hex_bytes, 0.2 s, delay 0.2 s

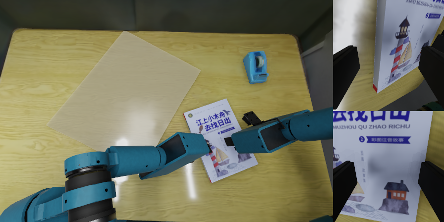R 197 469 56, -24 97 2, 91 22 34, 59. L 83 470 12, 65 76 7, 68 -62 38, 57. Camera 508, 0 96 27, 100 0 0

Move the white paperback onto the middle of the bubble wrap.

83482A8458027F67FE2A383480781E8008008003BF
